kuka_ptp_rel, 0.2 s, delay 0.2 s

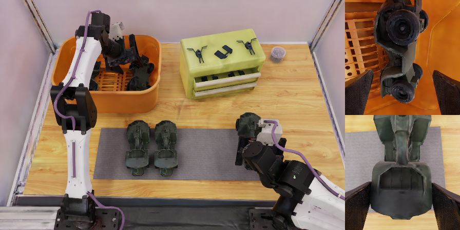R joints 52 37 28 -38 41 40, 191 -223 117, 82 -2 -57, -6 -100 -5, 78. L joints -4 138 137 -62 23 -14, 526 194 134, 37 -42 -83, -1 -89 45, 84. Camera -183 21 969, 51 2 -86, 1 -100 -1

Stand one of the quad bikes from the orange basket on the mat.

R: PTP_REL {A1 0.02, A2 0.34, A3 0.18, A4 -0.02, A5 0.16, A6 0.14}
R: GRIP(62.3)
L: PTP_REL {A1 -0.02, A2 0.07, A3 0.12, A4 -0.05, A5 -0.01, A6 -0.02}
L: GRIP(84.8)
